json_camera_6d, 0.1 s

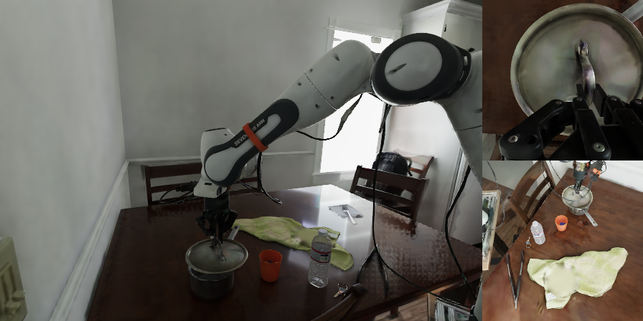R -74 250 732, -1 98 21, 87 -9 48, 13. Camera 572, 3 -98 -22
{"arm": {"position": [-0.074, 0.250, 0.732], "rotation": [-0.484, -0.189, 0.854, 0.875, -0.093, 0.475], "gripper": 0.013}}

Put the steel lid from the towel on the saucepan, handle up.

{"arm": {"position": [-0.089, 0.268, 0.741], "rotation": [-0.469, -0.210, 0.858, 0.883, -0.097, 0.459], "gripper": 0.000}}
